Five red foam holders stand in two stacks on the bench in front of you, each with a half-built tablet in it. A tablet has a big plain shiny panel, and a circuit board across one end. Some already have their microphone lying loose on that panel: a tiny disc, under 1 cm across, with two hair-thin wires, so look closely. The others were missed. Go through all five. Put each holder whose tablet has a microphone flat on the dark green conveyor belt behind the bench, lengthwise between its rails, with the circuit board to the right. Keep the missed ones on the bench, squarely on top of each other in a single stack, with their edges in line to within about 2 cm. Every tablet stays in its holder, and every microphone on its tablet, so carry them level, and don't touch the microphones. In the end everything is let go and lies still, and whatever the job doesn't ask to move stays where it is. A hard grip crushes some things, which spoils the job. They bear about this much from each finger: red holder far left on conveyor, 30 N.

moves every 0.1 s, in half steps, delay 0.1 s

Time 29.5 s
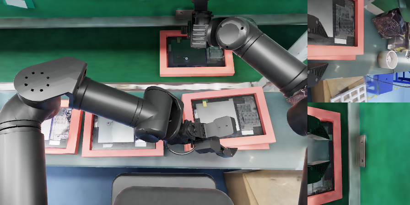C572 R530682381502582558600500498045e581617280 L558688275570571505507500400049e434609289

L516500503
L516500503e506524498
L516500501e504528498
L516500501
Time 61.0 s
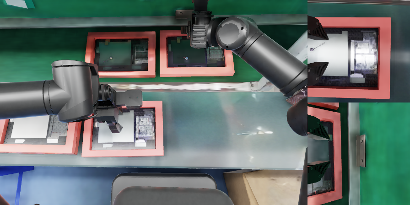C572 R530682381502582558600500498045e581617280 L459694292500600500502500400045e393596273

L514502443501502516500e555490538
L515502455501502514500e554470532
L504500470503500514500
L504502466501500514500
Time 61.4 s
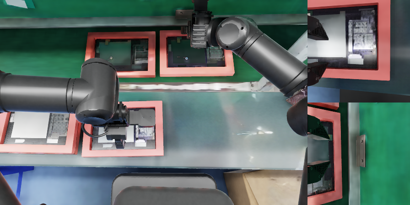C572 R530682381502582558600500498045e581617280 L462695280489599499501499400045e404594279

L503504464501500514500e562450522
L506504470503500512500e561440516
L495500490505500510500
L495502488501500508500
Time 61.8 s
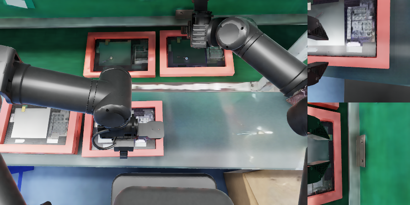C572 R530682381502582558600500498045e581617280 L463696273481598499502500400045e414587283

L501502484500500506500
L503502486502500506500e534470504
L501500488e534468502
L497498490500502506500
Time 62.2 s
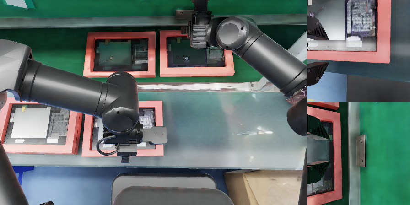C572 R530682381502582558600500498045e581617280 L463696270478598499502500400045e419584284

L499500488500502506500
L503502492
L501502492500500504500
L500500494
